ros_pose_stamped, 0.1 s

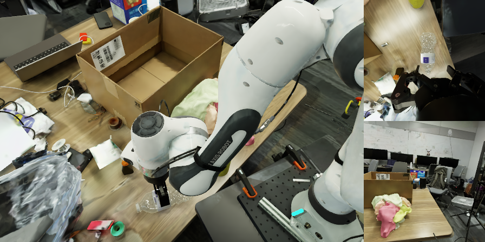R 261 414 134, -2 -1 -100, -99 13 2, 84. Camera -71 504 952, 53 -27 -81, -44 -90 0
pose: {position: {x: 0.2610, y: 0.4142, z: 0.1343}, orientation: {x: 0.659, y: -0.752, z: -0.004, w: 0.009}}
gripper: {position: 0.0840}

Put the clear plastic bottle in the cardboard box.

pose: {position: {x: 0.2661, y: 0.4192, z: 0.1337}, orientation: {x: 0.658, y: -0.753, z: 0.000, w: 0.004}}
